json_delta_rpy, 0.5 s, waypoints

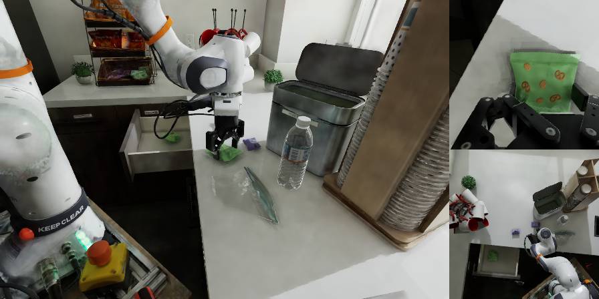R 431 -151 6, 0 0 -100, 99 -16 0, 79. Camera -58 -498 411, 68 49 -54, 60 -80 2

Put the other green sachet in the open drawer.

{"arm": {"position": {"x": -0.8, "y": 5.9, "z": 46.8}, "rotation": {"roll": 0.1, "pitch": 0.3, "yaw": -0.1}, "grip": 0.44}}
